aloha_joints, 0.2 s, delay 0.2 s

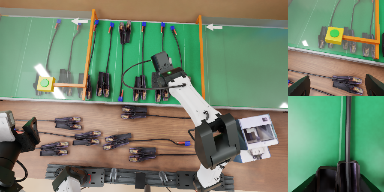R joints 24 118 86 -41 7 20, 423 -84 58, 31 1 -95, 3 -100 0, 46. L joints 53 46 60 -61 30 30, 194 365 283, 75 16 -64, 19 -98 -1, 64. Camera 145 3 858, 25 -1 -97, 3 -100 2
[0.920, 0.799, 1.039, -1.070, 0.528, 0.524, 0.67, 0.414, 2.059, 1.502, -0.714, 0.123, 0.357, 0.49]

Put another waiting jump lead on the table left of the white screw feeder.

[0.920, 0.799, 1.039, -1.070, 0.528, 0.524, 0.68, 0.425, 1.973, 1.610, -0.850, 0.128, 0.338, 0.31]
